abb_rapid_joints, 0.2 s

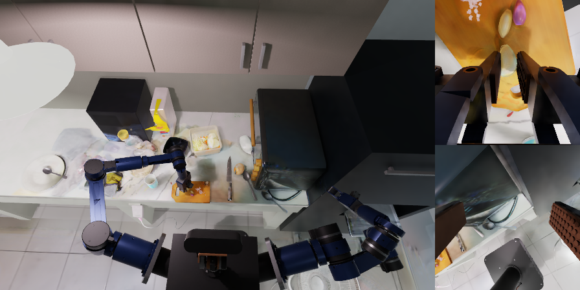R joints 99 -45 -150 -56 -146 -84, 236 -506 400, 56 -1 -83, -51 -79 -34, 75. L joints 5 56 -89 88 -72 -132, 373 194 49, 1 3 -100, -90 44 1, 16. Camera -99 -22 1343, 52 3 -86, 4 -100 -1
T_ROB_R: MoveAbsJ [99.0,-45.0,-149.9,-56.5,-145.6,-84.2], vmax, fine, tool0;
T_ROB_R: g_MoveTo 75.4;
T_ROB_L: MoveAbsJ [4.6,56.3,-88.6,88.3,-72.4,-132.5], vmax, fine, tool0;
T_ROB_L: g_MoveTo 15.5;

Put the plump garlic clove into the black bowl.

T_ROB_L: MoveAbsJ [-1.4,56.7,-87.1,86.9,-78.4,-114.9], vmax, fine, tool0;
T_ROB_L: g_MoveTo 0.0;
